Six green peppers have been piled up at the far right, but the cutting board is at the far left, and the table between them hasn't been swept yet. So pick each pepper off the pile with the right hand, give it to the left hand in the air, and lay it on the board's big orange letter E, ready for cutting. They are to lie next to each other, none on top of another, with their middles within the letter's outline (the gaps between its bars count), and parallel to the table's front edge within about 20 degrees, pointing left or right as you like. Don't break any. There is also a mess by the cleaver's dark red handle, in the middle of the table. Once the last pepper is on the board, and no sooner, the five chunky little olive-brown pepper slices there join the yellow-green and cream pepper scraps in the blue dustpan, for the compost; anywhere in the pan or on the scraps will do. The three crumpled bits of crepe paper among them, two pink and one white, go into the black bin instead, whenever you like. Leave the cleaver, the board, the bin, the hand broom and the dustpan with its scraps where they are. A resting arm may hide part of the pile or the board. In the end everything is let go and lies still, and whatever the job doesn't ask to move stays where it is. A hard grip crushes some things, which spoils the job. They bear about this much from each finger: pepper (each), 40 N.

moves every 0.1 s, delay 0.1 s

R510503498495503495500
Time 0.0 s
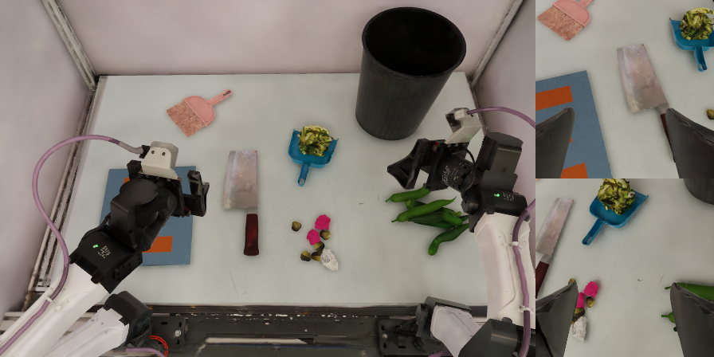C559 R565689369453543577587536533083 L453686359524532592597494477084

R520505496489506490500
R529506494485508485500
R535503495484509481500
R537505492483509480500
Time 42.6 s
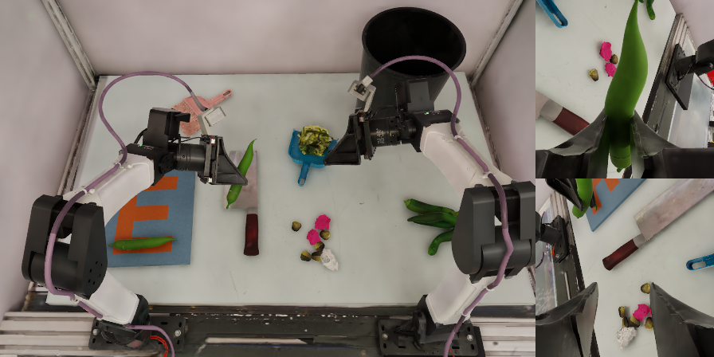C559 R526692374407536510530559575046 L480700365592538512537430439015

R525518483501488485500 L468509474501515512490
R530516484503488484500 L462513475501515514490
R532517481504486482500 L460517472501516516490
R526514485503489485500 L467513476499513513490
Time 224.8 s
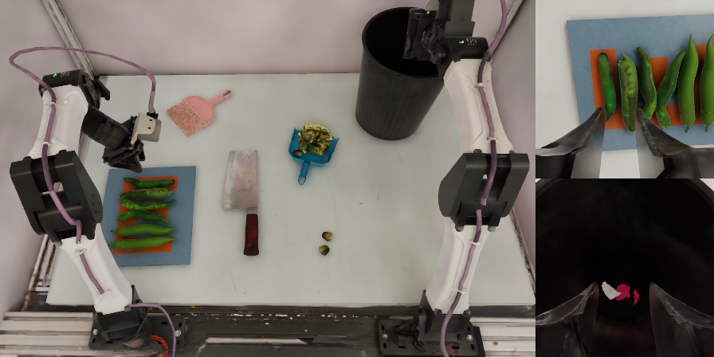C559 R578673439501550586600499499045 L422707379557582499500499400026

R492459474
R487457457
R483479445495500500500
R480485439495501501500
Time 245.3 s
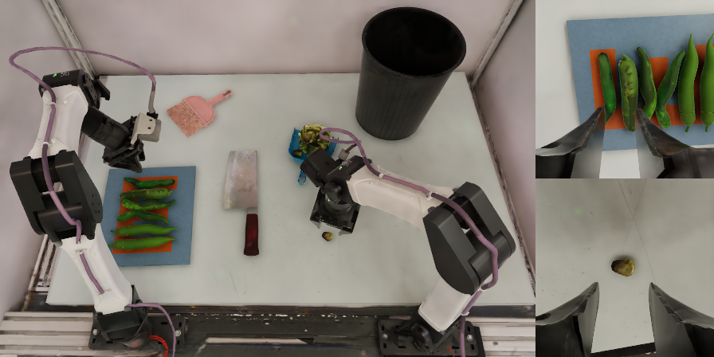C559 R530731352509597525594500467044 L422707379557582499500498400026

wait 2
R500508500500497499500
R499514500500494499500
R498516500500494499500
R496517502500494499500
R494516504501494500500
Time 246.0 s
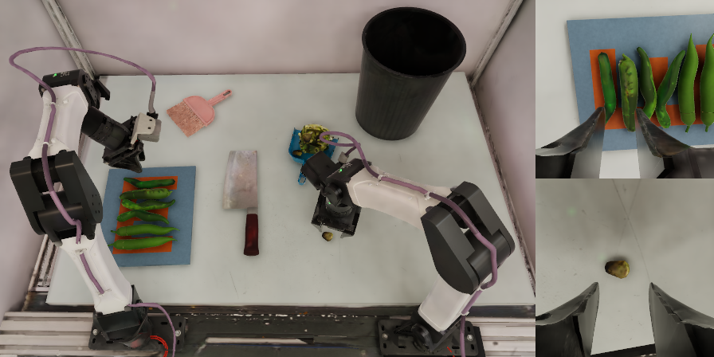C559 R531734351509597523595498469044 L422707379557582499500498400026

R494515504501495501500
R495515503501495501500
R495514503501496501500
R494514503501496501500
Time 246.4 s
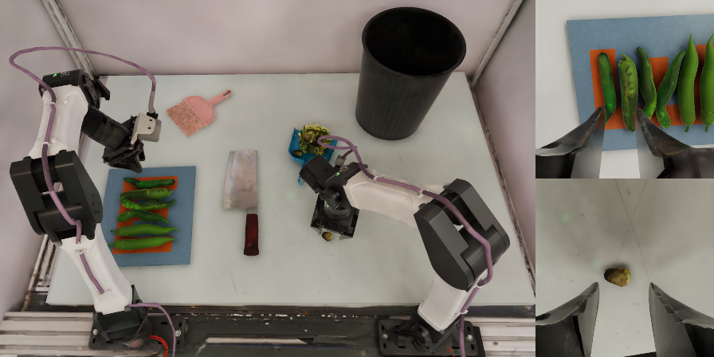C559 R531737351509597524596498471044 L422707379557582499500498400026

R495513503501496501500
R495510503501497501500
R495507503501497501500
R495505503
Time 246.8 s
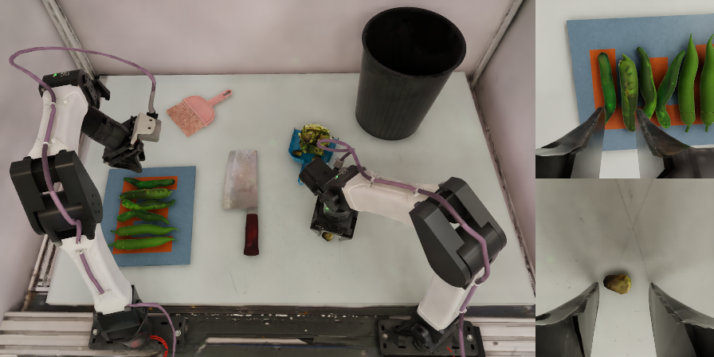C559 R530739351509597524596498472044 L422707379557582499500498400026

R495505502
R496505502
R496505502
R498503501
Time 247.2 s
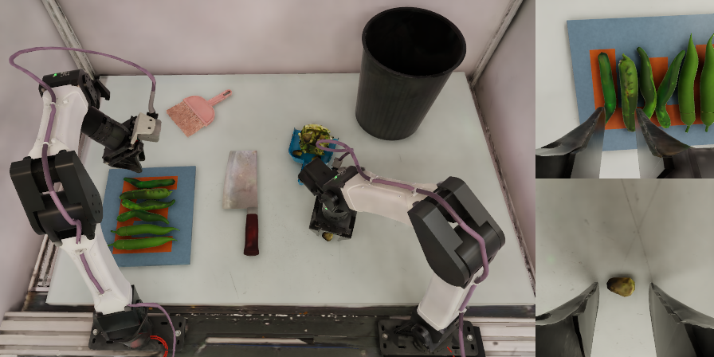C559 R530740352508597525597499474044 L422707379557582499500498400026

R498501500
hold
hold
R499500500500500501493
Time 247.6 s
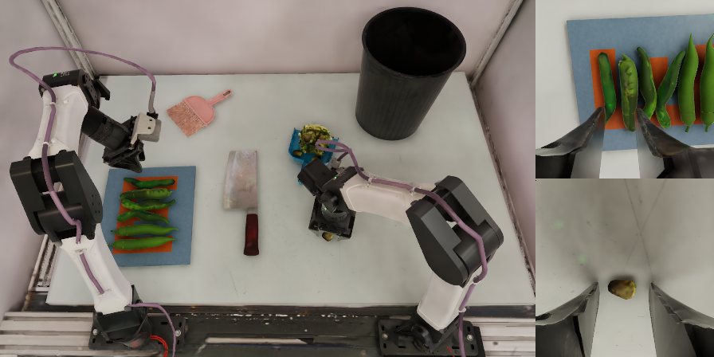C559 R530740352508597525597498475044 L422707379557582499500498400026

R499501500500500500493
R500500500500500500486
R500500500500501500486
R500500500500501500486
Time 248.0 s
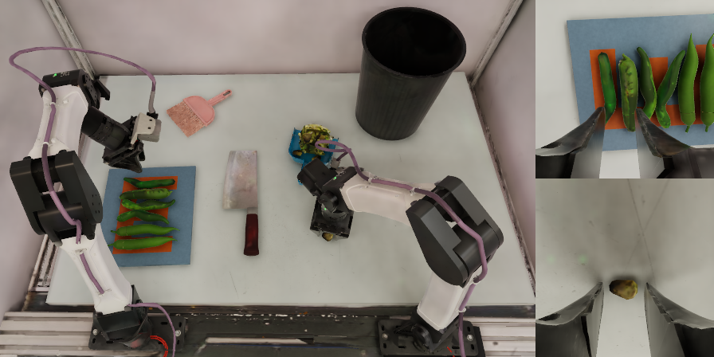C559 R529740352507597525597499476032 L422707379557582499500498400026

R500500500500501500486
R500500500500501500486
R500500500500501500486
R500500500500501500493
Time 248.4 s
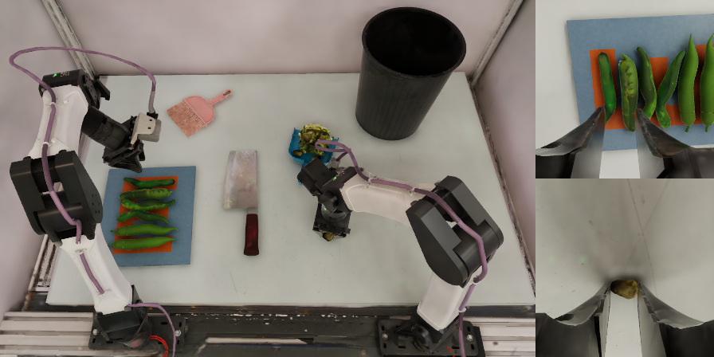C559 R529740352508597525597499476023 L422707379557582499500498400026

R500500500500501500493
R500500500500501500493
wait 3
R499485503
R499471506502501499490
R496456521507501498490
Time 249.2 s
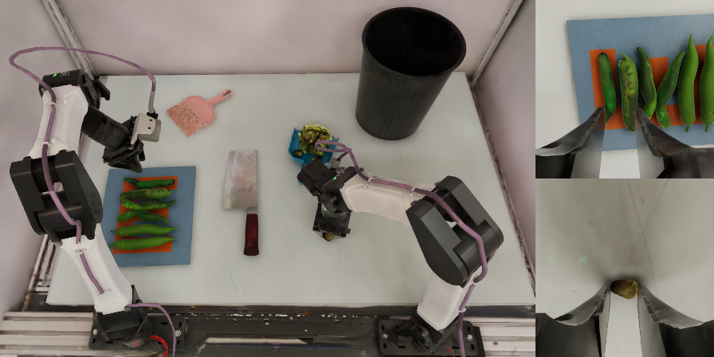C559 R529740352508597524597498475023 L422707379557582499500498400026

R493444536513501497490
R494447545516501496490
R498455547517501494490
R503467543514501492490
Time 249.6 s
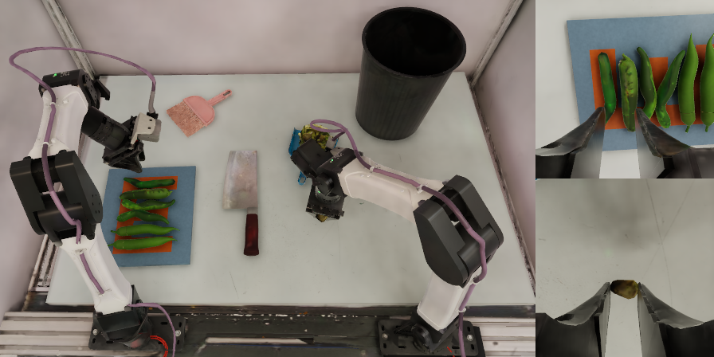C559 R524726363506593536596504474023 L422707379557582499500498400026

R505478545513501490490
R505483548513501490490
R505483549513501491490
R504482553515501492490
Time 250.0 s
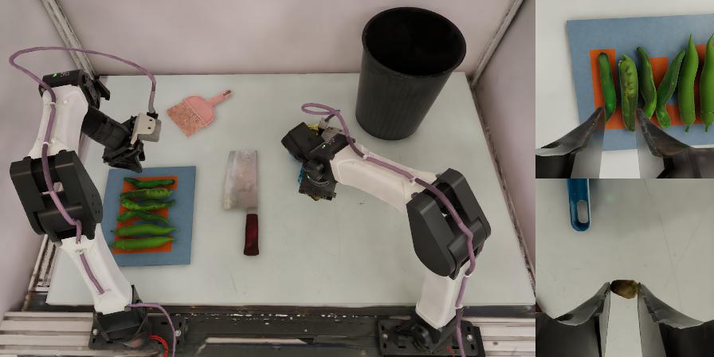C559 R521724372511589543596501473023 L422707379557582499500498400026

R502480559516501493490
R501480560517501493490
R501482561517501493490
R502483560517502494490
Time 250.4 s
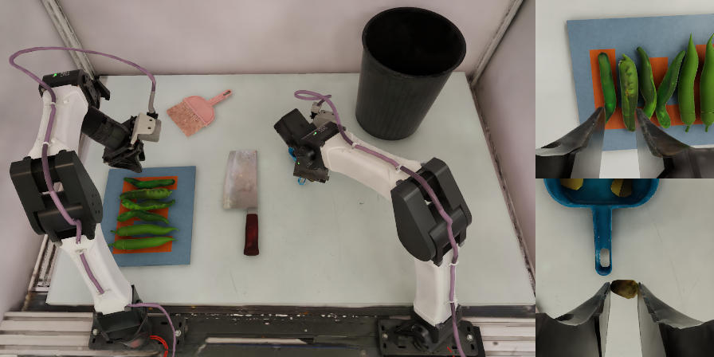C559 R519723385515584552596500473023 L422707379557582499500498400026

R503483555516502494490
R505488552513502495490
R506491547510501496490
R507491539508501497490
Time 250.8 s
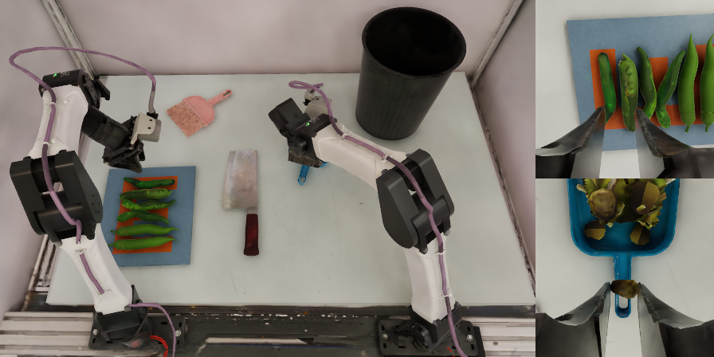C559 R517724397517579559596500472023 L422707379557582499500498400026

R509495529506501497490
R509497520506501497490
R507495516506500498490
R507496515506500498490
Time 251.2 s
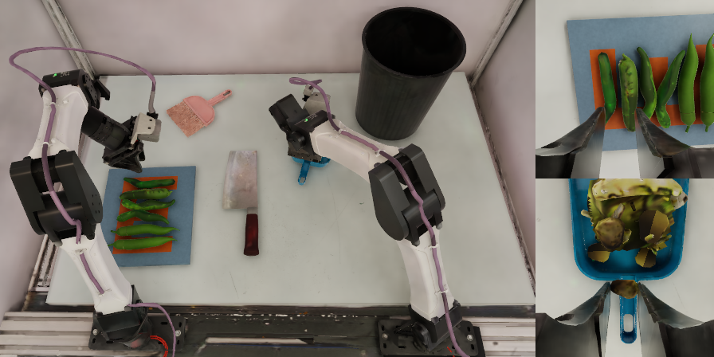C559 R517727402518578560596499472023 L422707379557582499500498400026

R508499512505501497490
R510503510504501497490
R511504509503501496490
R511505509503501496490
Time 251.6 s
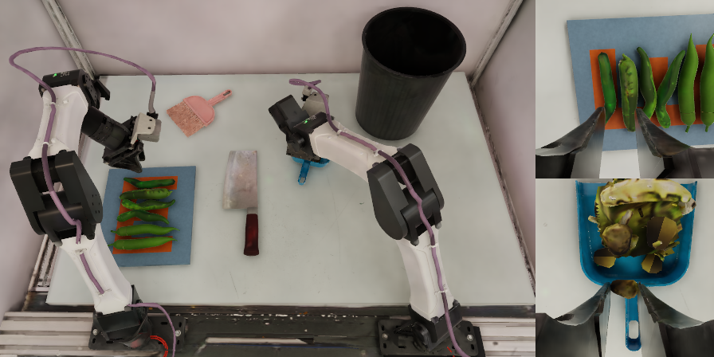C559 R516728404517577562596501473023 L422707379557582499500498400026

R511502509503501496490
R511501509504501497490
R511500509503501497490
R511498509503501497490
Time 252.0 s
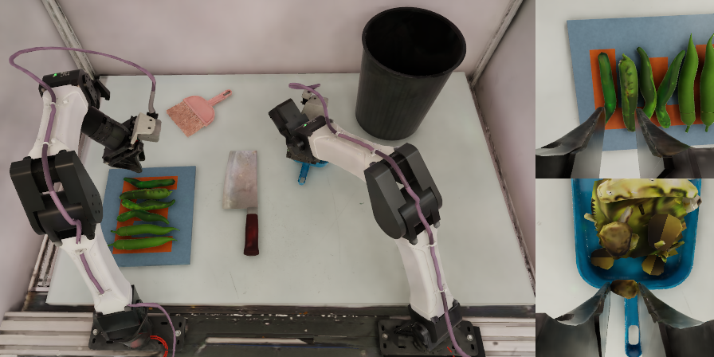C559 R516731403517577561596501473023 L422707379557582499500498400026

R510495510504501497490
R510494510504501497490
R511494509503501497490
R511494508503501496490
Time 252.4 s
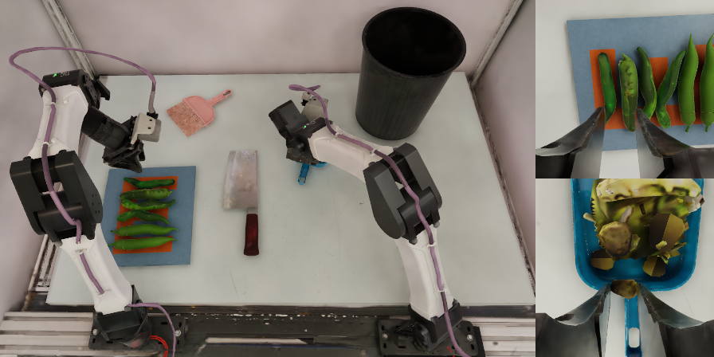C559 R516731404517577562596501473023 L422707379557582499500498400026

R511494508503501496490
R510494508503501497490
R508495506502501498490
R505496504
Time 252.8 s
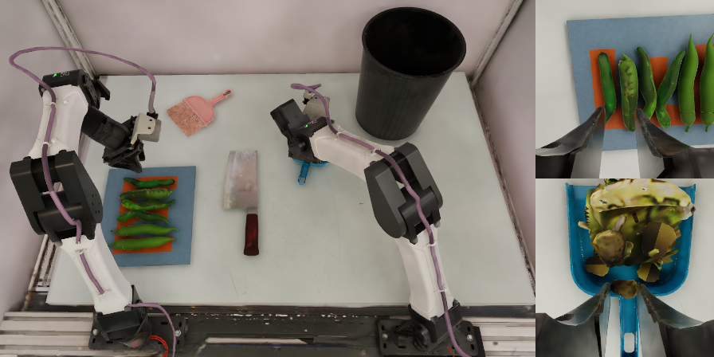C559 R518731405519576563596499472023 L422707379557582499500498400026

R501497501
R499497500
R498497500
R498497500
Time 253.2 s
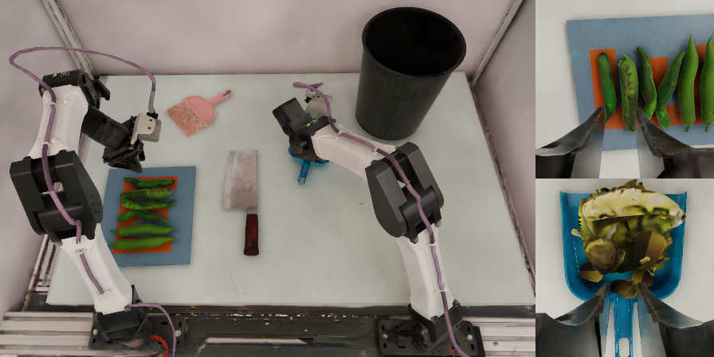C559 R520731406520575563596498472023 L422707379557582499500498400026

R498498500
R498498500
R498498500
R499498500
R499498500
R499498501
R499498500
R499498500501500500522
R499498500501500500522
R499498500501500500520
R500498501
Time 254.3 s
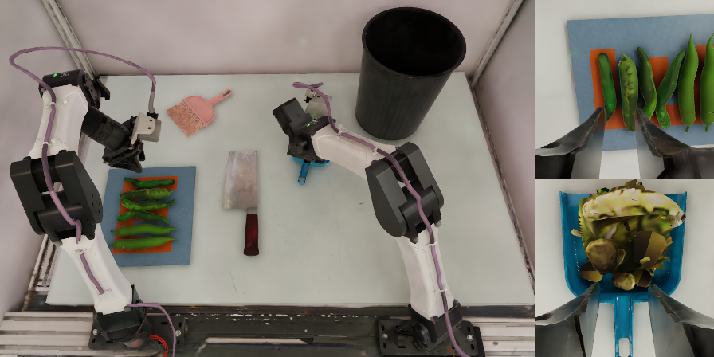C559 R520731406520575563596498472043 L422707379557582499500498400026

R500498501
R500498501
hold
R500485499499501500500
R500471498498501501500
R500453492497500501500
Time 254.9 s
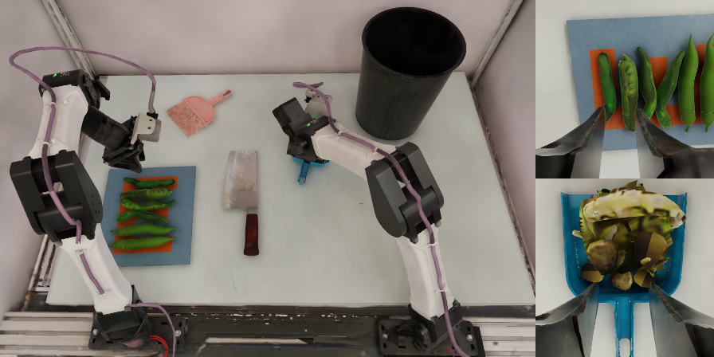C559 R520730406520575563596498472044 L422707379557582499500498400026

R500439487496500502500
R502434476494500502500
R502434468493500502500
R501457469492500501500
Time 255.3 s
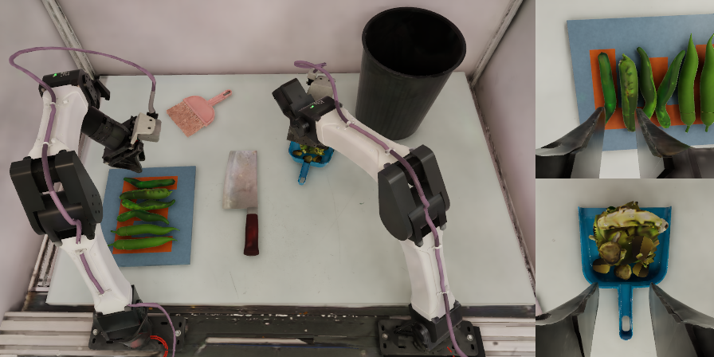C559 R520710406519574564596500470044 L422707379557582499500498400026

R500481473491499500500
R498499479491498500500
R498507484492498500500
R496505488494499501500
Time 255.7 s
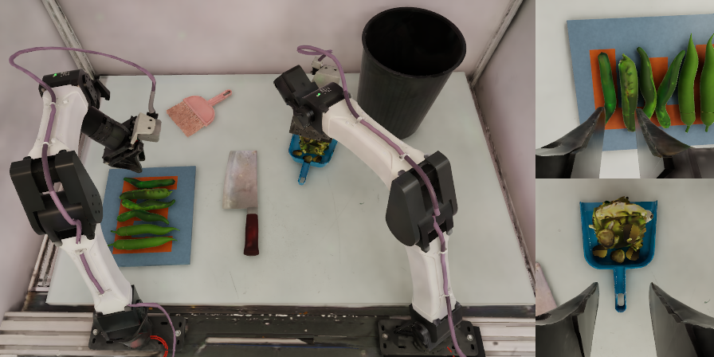C559 R521704402520576562595499470044 L422707379557582499500498400026

R496504490495499501500
R496503492496499501500
R495501495
R496500498
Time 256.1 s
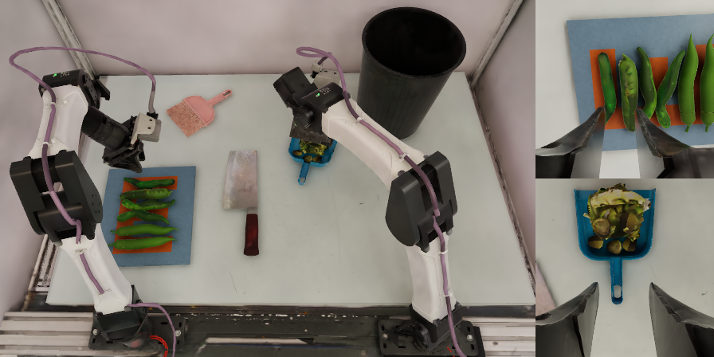C559 R520705399519579558596498471044 L422707379557582499500498400026

R498500501
R499501502
R500501502
R500501502
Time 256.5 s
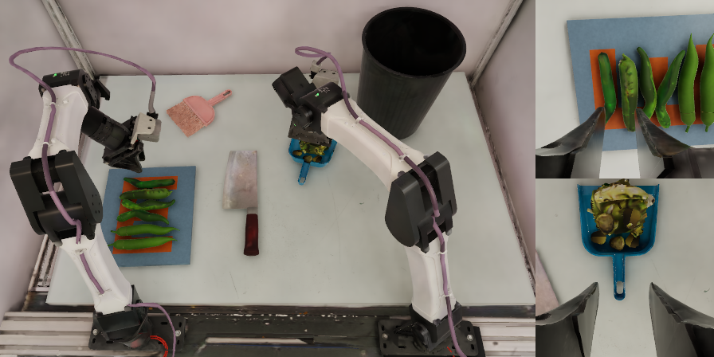C559 R519704398518579558596499471044 L422707379557582499500498400026

R501503501
R501503501
R501503501
R501503501
R501503501
R501503501
R501503501
R501503501
R501503501
R501503501
R501502501
hold
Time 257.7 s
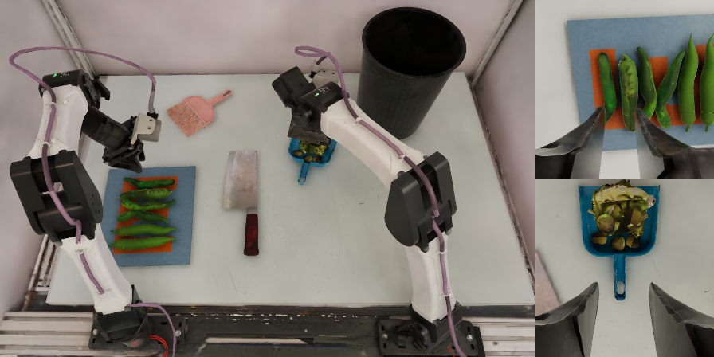C559 R519705399518579558596499471044 L422707379557582499500498400026

hold
hold
hold
hold
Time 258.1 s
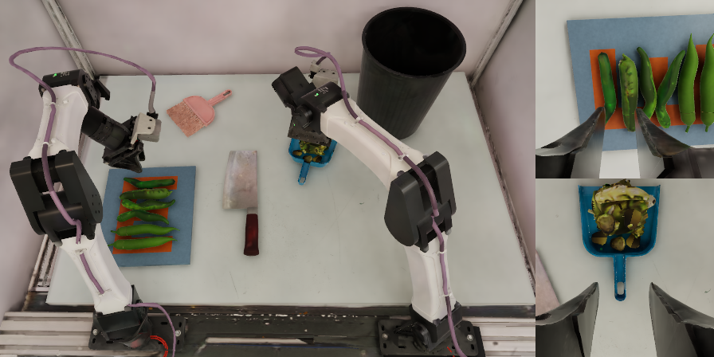C559 R519705399518579558596499471044 L422707379557582499500498400026

done
